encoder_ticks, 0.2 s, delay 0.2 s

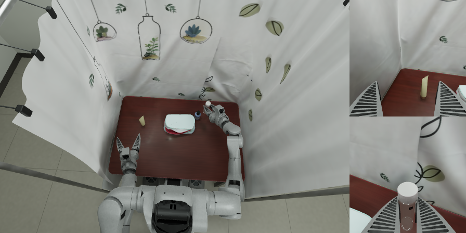R joints -69 -20 5 -118 6 -57 32, 642 -214 164, 79 36 -50, 42 -91 0, 33. L joints 145 -2 4 -167 -1 22 15, 350 289 247, 91 22 -34, 23 -97 0, 119. Camera -27 6 1365, 43 1 -90, 5 -100 2
1265,1818,2110,703,2111,1404,2411,33,3695,2030,2095,145,2042,2301,2214,119

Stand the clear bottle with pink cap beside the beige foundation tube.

1279,1807,2088,665,2104,1363,2405,27,3695,2030,2095,145,2042,2301,2214,120
